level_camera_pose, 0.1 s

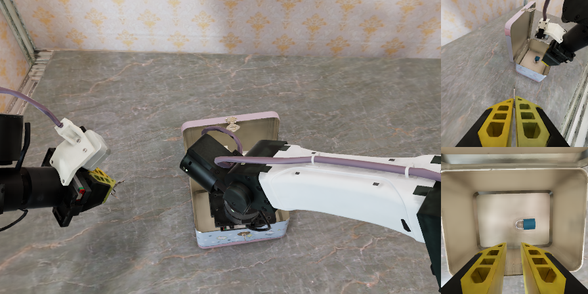R 23 635 346, -2 94 34, 99 -2 12, 19. L -189 528 345, 63 62 46, 59 0 -81, 0. Camera 697, -1 78 62, 100 2 0
R506659336498594534599498512019 L453632336563562546559500419000

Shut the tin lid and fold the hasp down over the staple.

R507644333495589546600500510020
